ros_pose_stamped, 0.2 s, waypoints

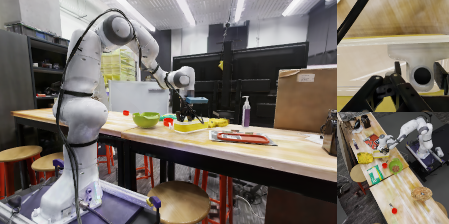R 531 -218 27, -2 1 -100, -86 51 2, 50. Camera -387 -553 239, 89 44 -13, 44 -90 1
pose: {position: {x: 0.5312, y: -0.2176, z: 0.0269}, orientation: {x: 0.495, y: -0.869, z: -0.006, w: 0.005}}
gripper: {position: 0.0501}

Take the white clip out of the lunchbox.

pose: {position: {x: 0.5288, y: -0.2149, z: 0.0297}, orientation: {x: 0.499, y: -0.867, z: -0.003, w: 0.001}}
